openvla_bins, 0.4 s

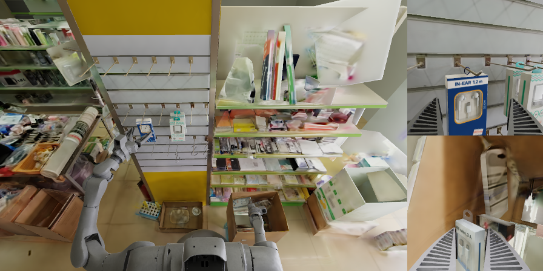R 410 590 1536, 14 2 99, 24 97 -5, 52. L -379 -28 1089, 30 -62 72, 95 22 -21, 115. Camera 2311, 0 -70 -72

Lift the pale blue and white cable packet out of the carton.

130 130 141 128 128 128 115 193 190 139 101 119 171 248
